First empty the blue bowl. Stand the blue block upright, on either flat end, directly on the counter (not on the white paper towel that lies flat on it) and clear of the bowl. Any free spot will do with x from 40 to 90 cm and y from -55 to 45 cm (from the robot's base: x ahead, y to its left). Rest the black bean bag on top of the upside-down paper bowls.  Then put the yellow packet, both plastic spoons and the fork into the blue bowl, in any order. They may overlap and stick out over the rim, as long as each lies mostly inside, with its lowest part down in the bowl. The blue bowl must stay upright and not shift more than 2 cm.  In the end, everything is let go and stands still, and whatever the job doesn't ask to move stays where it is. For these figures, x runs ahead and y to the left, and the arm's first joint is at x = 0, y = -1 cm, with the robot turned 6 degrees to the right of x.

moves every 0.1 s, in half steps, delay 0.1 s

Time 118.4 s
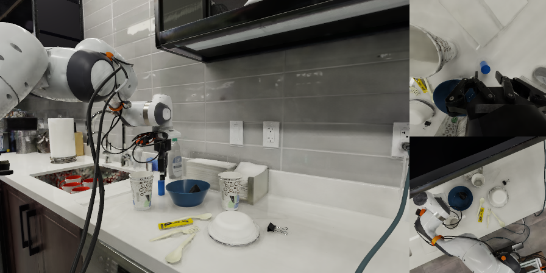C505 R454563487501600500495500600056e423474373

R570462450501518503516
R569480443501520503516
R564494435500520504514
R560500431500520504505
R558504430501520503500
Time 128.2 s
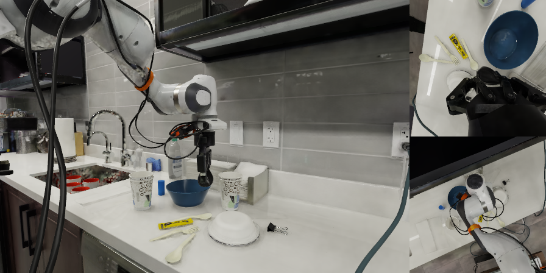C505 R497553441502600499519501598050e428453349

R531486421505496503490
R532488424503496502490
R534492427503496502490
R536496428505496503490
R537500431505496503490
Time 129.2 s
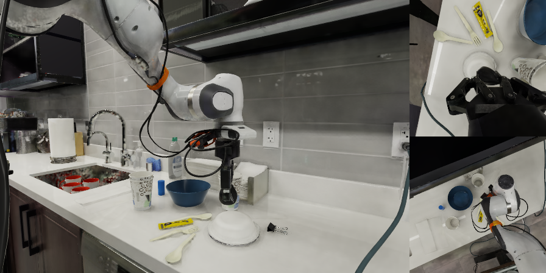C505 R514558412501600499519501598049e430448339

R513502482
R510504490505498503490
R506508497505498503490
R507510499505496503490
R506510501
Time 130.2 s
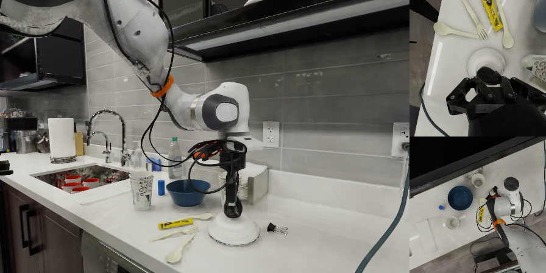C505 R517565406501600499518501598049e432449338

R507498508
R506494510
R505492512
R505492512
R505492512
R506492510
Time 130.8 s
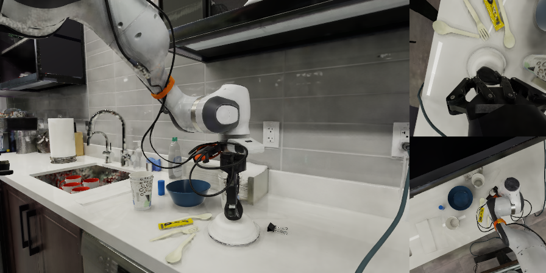C505 R517566406500600500518500598049e432449338

R506492510
R504494509
R502496508
R500500504
hold
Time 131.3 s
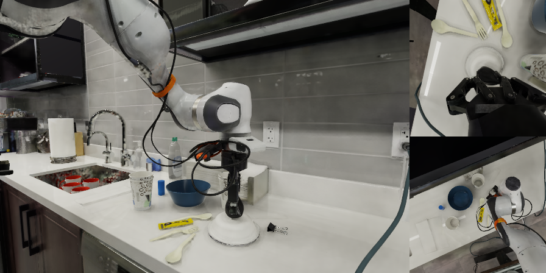C505 R518565407500600501517498599049e433449338

hold
hold
hold
hold
hold
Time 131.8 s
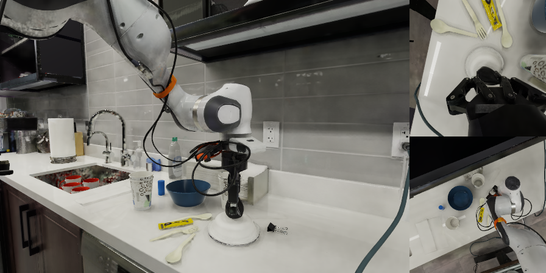C505 R518565407500600501517499599049e433450338

hold
hold
hold
R499498497500502500526
R501498498500502500526
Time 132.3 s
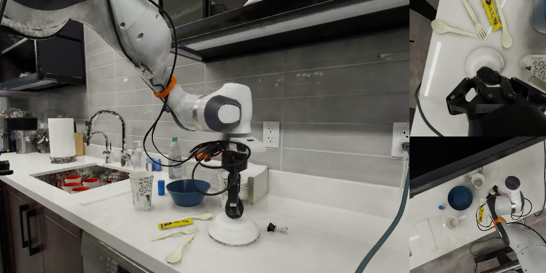C505 R518565407500600501517499599049e433450338

R500498500500502500526
R500498500500500500520
R498500499498500499512
hold
hold
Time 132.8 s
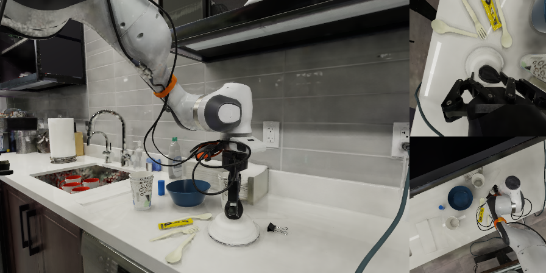C505 R518565407500600501517499599075e433450338

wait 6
R487478499
R477456501
R454446504503496495500
R434442506505490491500
R414458502509482484500
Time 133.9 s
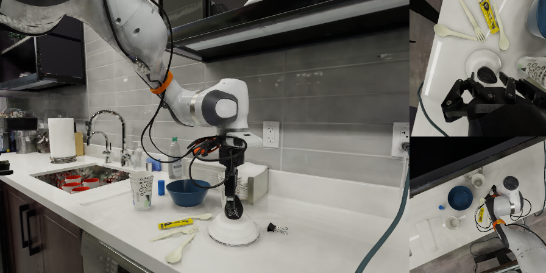C505 R515561409501600501516499599076e430448337

R403476498512474479500
R402498495514470476476
R401514492513468473476
R404524491513466473479
R407530493513464473488
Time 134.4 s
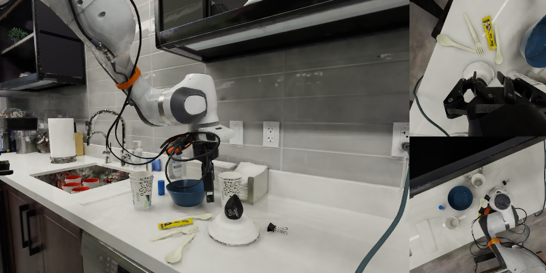C505 R500558412512599507500493600059e419441330

R409532494511466472500
R411530498512466470500
R412530501511468469500
R410528504511468472500
R435516502508478482500
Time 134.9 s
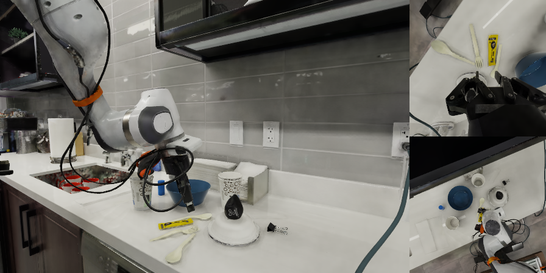C505 R485566413528595515476492597052e413439326

R439514502509486489500
R449510505507492492500
R449512508508494493500
R458508506506494497500
R462510506505496498500
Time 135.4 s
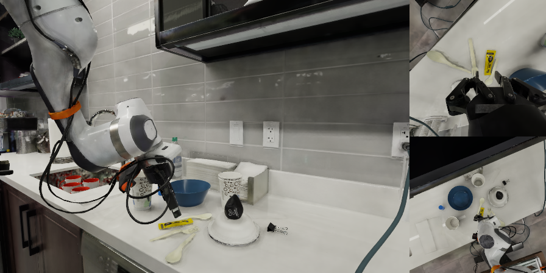C505 R475570414534592519467493594052e411438325

R468510505507498499500
R469510506506498501500
R471512507506498501500
R471512507
R472514509
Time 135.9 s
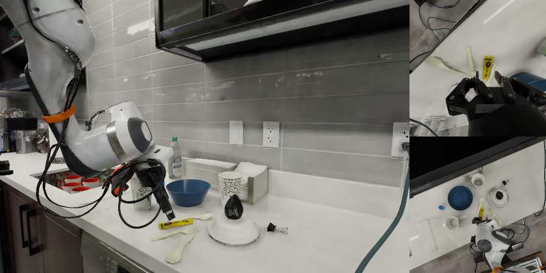C505 R471572415535592519467493594052e411438326

R472516509
R474516509
R480512507
R483508506504498505500
R487506506
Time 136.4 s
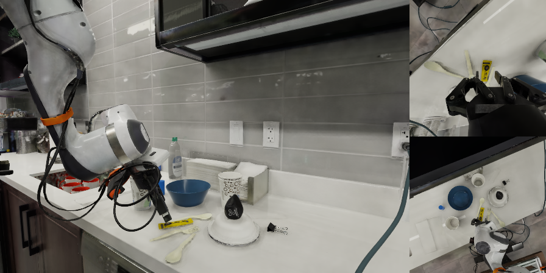C505 R469573415535592520467493594052e411439326

R487504506
R487504506
R487504506
R488506505
R492504502
R496502500
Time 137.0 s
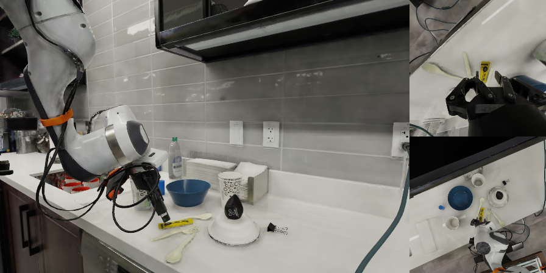C505 R467574416534592521467491594052e412439327

hold
hold
hold
hold
R503504499
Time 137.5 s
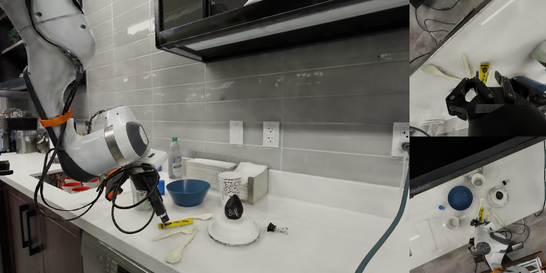C505 R467574416533592522466490594052e412439327

R501510498
R501512498
R503516499
R504520500
R506518501
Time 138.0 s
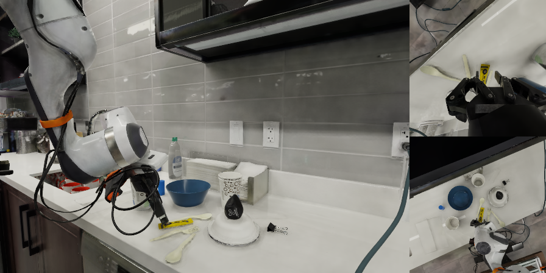C505 R466575416533592521465491593052e412439327

R509518500
R511518501502506497500
R511514504502506497500
R515516506504506498500
R515516511
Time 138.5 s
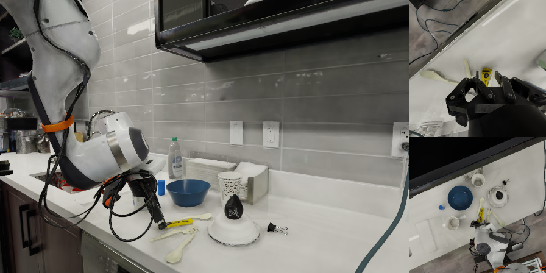C505 R465579415533592521465491593052e414440329

R515514511
R515514511
R513514510
R513514510
R513514510
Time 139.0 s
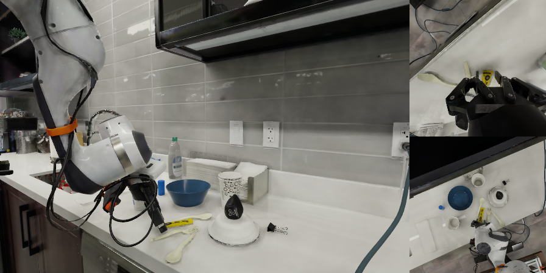C505 R465581415533592521465491593052e415440331

R512516511
R510520510
R500500500500500500500
R500500500
hold
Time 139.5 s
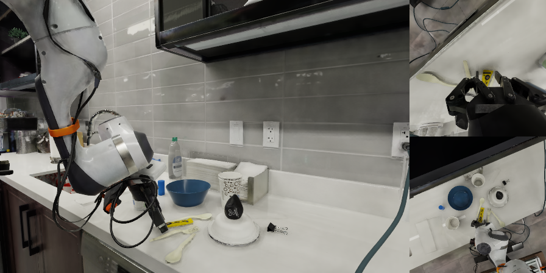C505 R466581415534592522465490593052e416441331

hold
R500496500
R500492500
R500492500500500500460
R498492499501500498460
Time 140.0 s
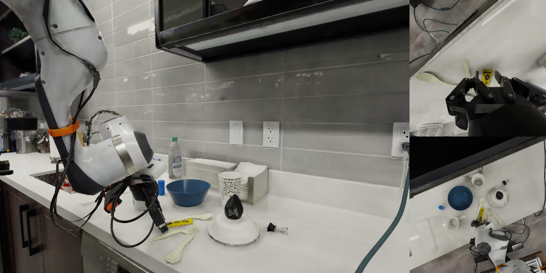C505 R466581415533592522465490593051e416441331

R498494499501500498460
R497494498501500498460
R498490495501500498469
R498490495499500497474
R498490495499500497475
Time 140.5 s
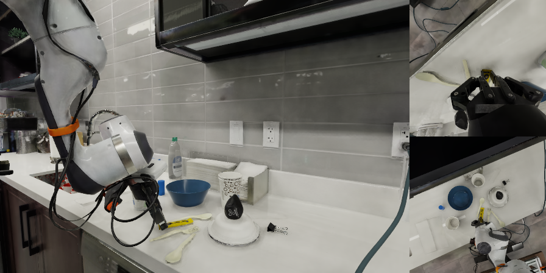C505 R466581415533592522465490593025e416441331

R498490495499500497475
R498490495499500497476
R498490495
R500490496
R500492496
R502496497
R502500497
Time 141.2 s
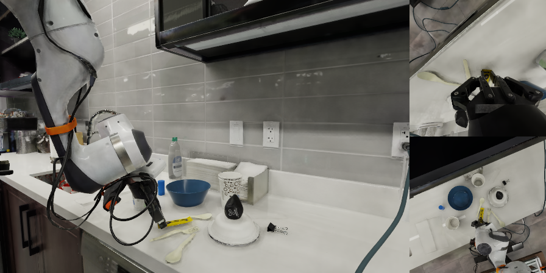C505 R465579415533591523465489593024e415440330

R504502498
R503502499
hold
hold
hold
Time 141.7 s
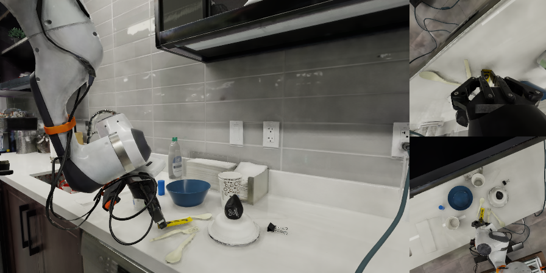C505 R465579414534592522465490593024e414440329

R502470504
R502438505
R503400515500498500490
R497374521500494500490
R496382535500490500490
R498400547500490500490
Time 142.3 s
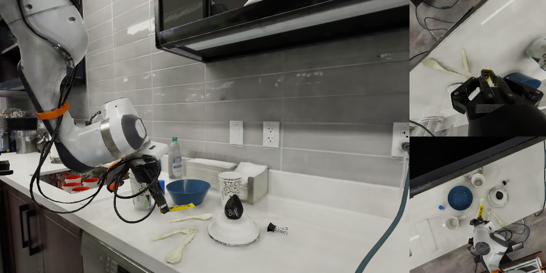C505 R467569418533592522465490593024e409438324

R507430564500490500490
R519454580499490502490
R526476593499490502490
R529492604498490503490
R531508612498492503490
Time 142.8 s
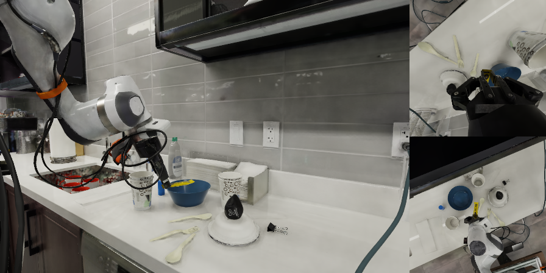C505 R467552428533591525458491590024e405437321

R531518616500492504490
R531528616500492504490
R529536615500492504490
R525550611498492503490
R522562607498490503490
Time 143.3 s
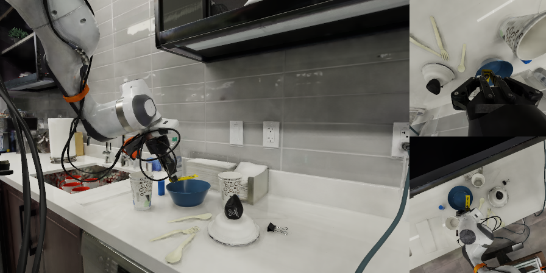C505 R470553445531591527453490588023e411440332

R519574589499492502490
R518576570
R517572556
R519550543
R519542536
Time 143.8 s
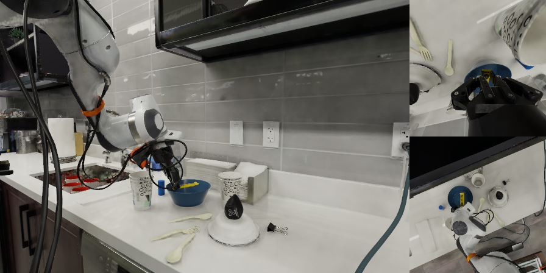C505 R471564455529592526449492586019e418447344

R517536530505502498484
R516534525505502498493
R514534524506502501500
R500500500500500500500
R500500500
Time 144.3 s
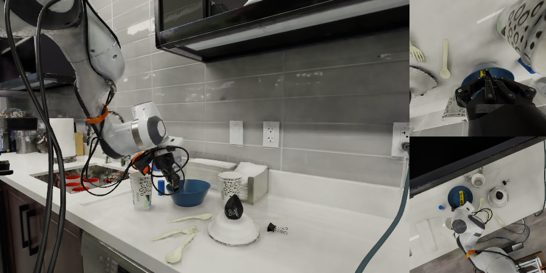C505 R471569457529592526448492585000e419449348

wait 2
R504502498
R504502498
R504502498
R515474490
R526446483
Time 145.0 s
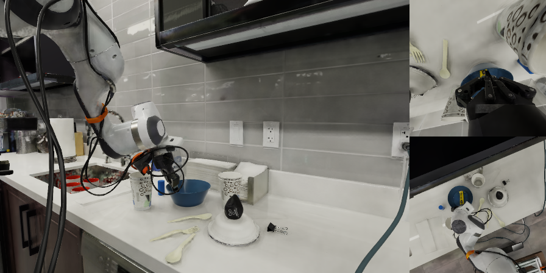C505 R471569457529592526448493585000e419449347

R533428461497502505500
R535422446494502510500
R524442426490504517500
R513464413489504519500
R500490403488504521540
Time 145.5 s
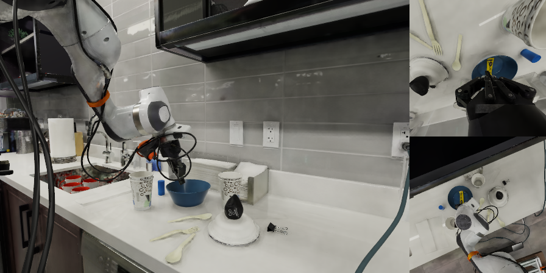C505 R477558449526594521451494587000e417445340

R492508401487504523540
R489520402487504523537
R488526404487504523529
R489532406488504521520
R488536408488504521511
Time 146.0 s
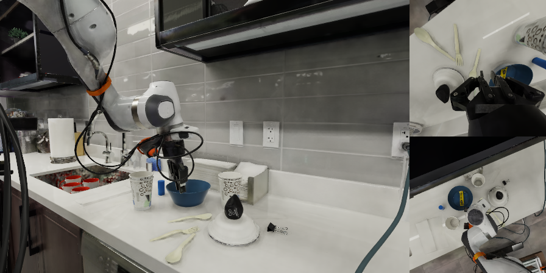C505 R478560431514598510455497589033e416441334

R489540411488504521500
R489542413488506521500
R492530440492504514500
R495528449496502511500
R494528453498502508500
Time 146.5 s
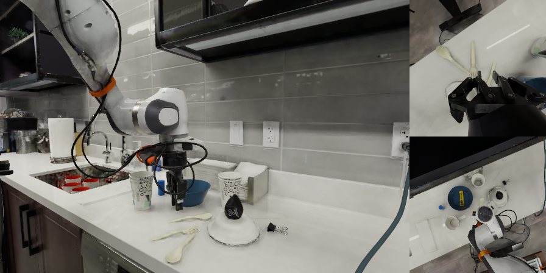C505 R476567416504600501459501591040e416441331

R496528454500502509500
R499520465
R500518472
R500516479
R501516482
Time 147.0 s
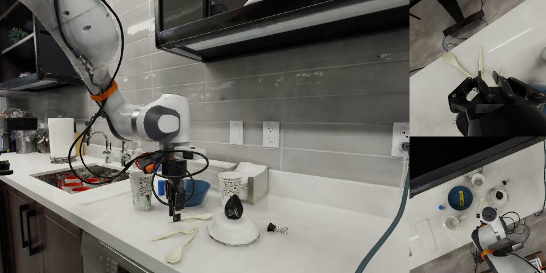C505 R475572408500600497459503591040e416441331

R503516486507500499500
R505516487507500499500
R506514490507500499500
R506514490507500499500
R508512491508500498500
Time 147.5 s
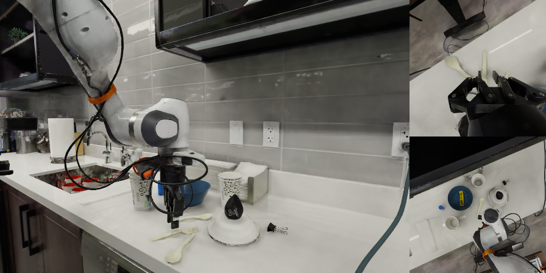C505 R474575405499600497459503591040e417441330

R507508495508500498500
R508504498507500499500
R509500500507500499500
R510500503507500499500
R510500503507500499500
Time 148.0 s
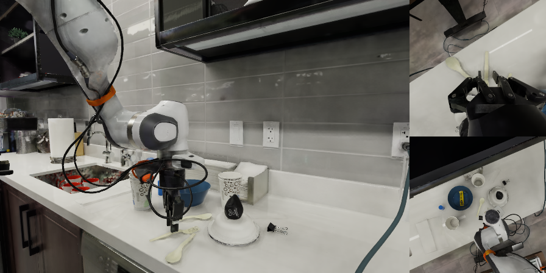C505 R474577403499600497459503591040e417441330

R509500505507500499500
R508500502
R503500502
hold
hold
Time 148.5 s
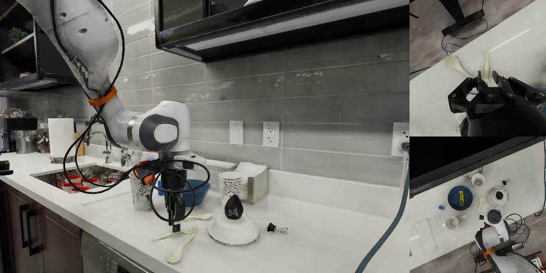C505 R475577404500600500459500591040e417441330

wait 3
R499506502
R502512501
R502512501
R502516501498498499500
R503520502
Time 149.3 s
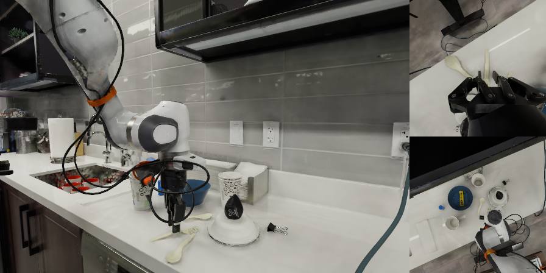C505 R475577404500600500459500591040e417440330

R504520505
R504524505
R504526505
R504530505
R504532505
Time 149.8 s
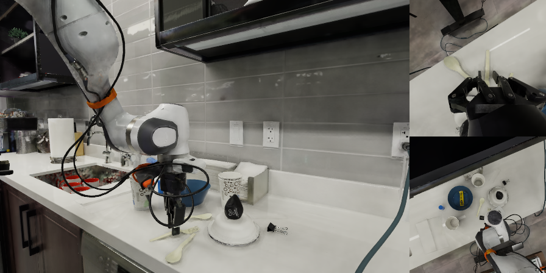C505 R475578403500600500459500591040e417441330

R505530503
R507528504
R507526504
R507524504
R507524504
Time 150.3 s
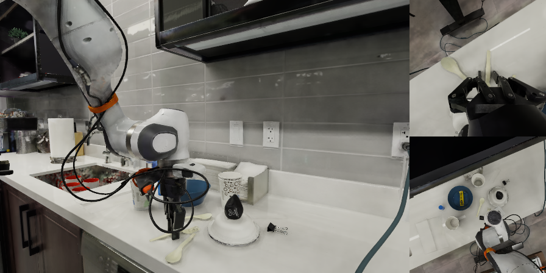C505 R475582403500600501459499591040e419442332

R507526504
R500500500500500500500
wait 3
R500498500
R500494500
R500494500500500500460
R500496500500500500460
R498498499500500500463
